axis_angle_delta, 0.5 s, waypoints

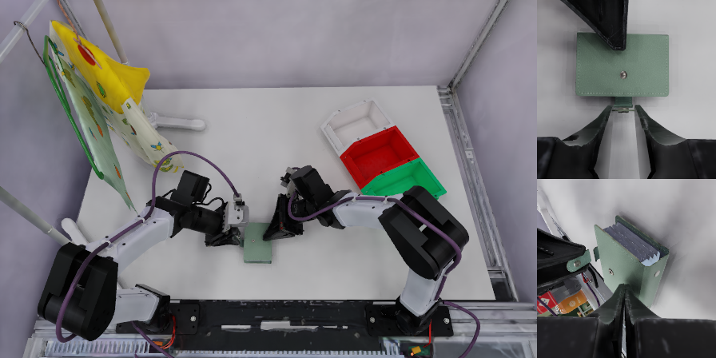R 206 38 40, 0 78 -62, 1 -62 -78, 0. L 193 115 58, -2 -77 -63, -100 -1 5, 21. Camera -134 2 972, 48 3 -88, 1 -100 -3

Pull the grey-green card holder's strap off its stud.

right position: -0.1 -0.3 -0.6; rotation: -0.97 0.23 0.00 1.5
left position: -0.2 1.9 -1.4; rotation: -0.55 -0.78 0.29 2.5; gripper: 1.6
